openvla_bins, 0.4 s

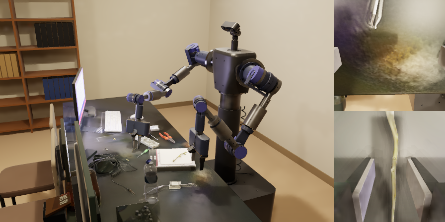R -201 229 1909, -10 99 12, -91 -14 39, 28. L 157 269 1522, -2 94 34, -34 -33 88, 90. Camera 890, 0 -94 -34

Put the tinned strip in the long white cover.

127 129 128 127 127 129 80 128 128 128 128 128 128 253
